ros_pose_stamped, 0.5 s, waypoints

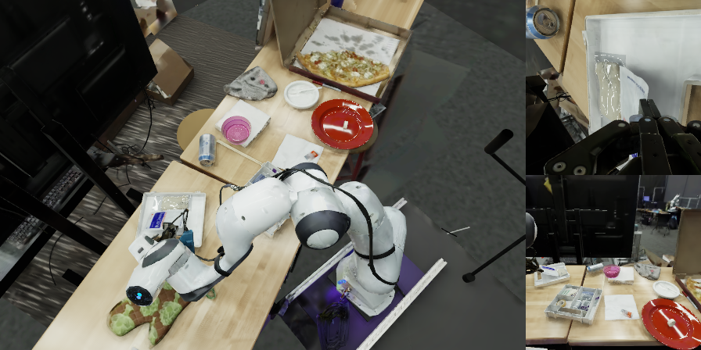R 495 424 71, 56 -48 -67, -51 43 -74, 1. Camera 19 429 1169, 36 -30 -89, -64 -77 0
pose: {position: {x: 0.4946, y: 0.4239, z: 0.0714}, orientation: {x: -0.384, y: 0.830, z: -0.368, w: 0.168}}
gripper: {position: 0.0011}

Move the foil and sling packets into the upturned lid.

pose: {position: {x: 0.4924, y: 0.4287, z: 0.0538}, orientation: {x: -0.364, y: 0.795, z: -0.441, w: 0.200}}
gripper: {position: 0.0161}
